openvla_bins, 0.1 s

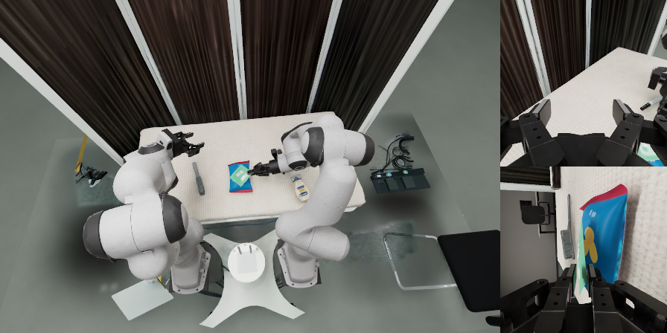R 6 33 1301, -93 25 28, 37 41 84, 14. L -245 -124 1144, 65 -38 66, 71 62 -34, 70. Camera 1235, -2 -46 -89

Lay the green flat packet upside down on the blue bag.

132 129 130 128 128 128 65 128 128 128 128 128 128 212
